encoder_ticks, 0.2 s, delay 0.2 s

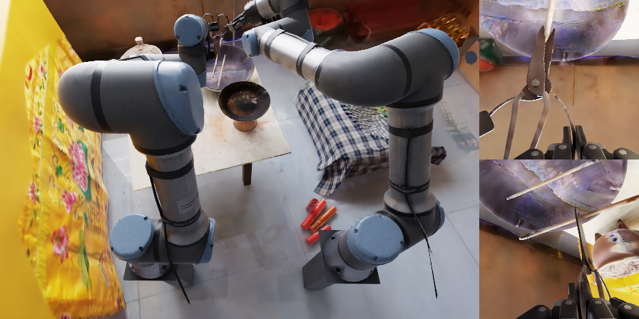R joints -62 -125 -76 -25 119 159, 746 84 270, 30 71 -64, -88 46 9, 8. L joints -90 -108 -107 1 91 -188, 729 178 276, 82 2 -57, -10 99 -11, 8. Camera -182 25 918, 50 1 -87, 2 -100 -1
1339,628,1178,1759,3400,3858,8,1026,821,830,2054,3084,-97,8

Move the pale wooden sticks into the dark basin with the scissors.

1342,588,1199,1776,3407,3861,0,1032,775,836,2095,3066,-91,0
